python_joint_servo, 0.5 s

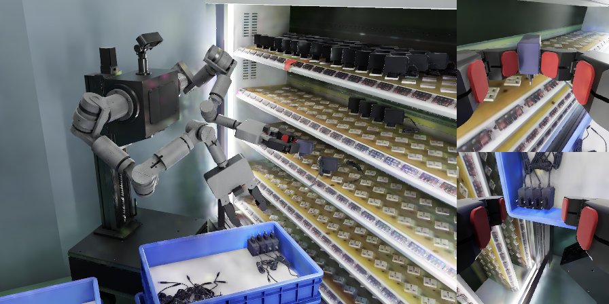R joints 149 -84 37 82 51 -86 -72, 530 -104 222, 25 39 -89, -72 -54 -44, 106. L joints -38 112 -152 104 -51 -88 45, 689 132 461, 98 -4 -22, -5 -100 -4, 7. Camera 986 -1615 1076, -32 88 -34, 94 34 0
right.servo_j([2.606, -1.472, 0.648, 1.431, 0.896, -1.503, -1.251])
right.gripper.move(0.106)
left.servo_j([-0.670, 1.952, -2.661, 1.820, -0.898, -1.541, 0.788])
left.gripper.move(0.007)

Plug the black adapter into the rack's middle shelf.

right.servo_j([2.758, -1.765, 0.463, 1.030, 0.898, -1.544, -1.221])
left.servo_j([-0.540, 1.799, -2.531, 1.749, -0.707, -1.411, 0.857])
left.gripper.move(0.000)
